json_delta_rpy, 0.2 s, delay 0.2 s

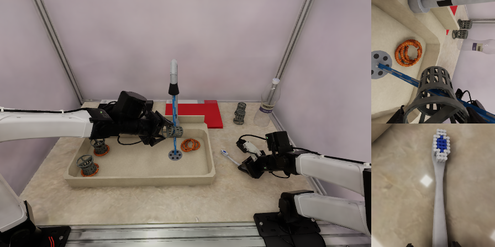R 218 -317 26, 48 42 -77, 63 -78 -3, 28. L 285 -10 178, 42 -71 -57, 29 -49 82, 58. Camera -199 -35 638, 75 -7 -66, -7 -100 2

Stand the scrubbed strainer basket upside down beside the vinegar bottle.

{"right": {"position": {"x": 5.9, "y": 10.6, "z": 17.4}, "rotation": {"roll": 5.8, "pitch": 4.2, "yaw": -0.6}, "grip": 0.74}, "left": {"position": {"x": 0.9, "y": -6.2, "z": 2.0}, "rotation": {"roll": -3.7, "pitch": -1.5, "yaw": -1.1}, "grip": 0.19}}
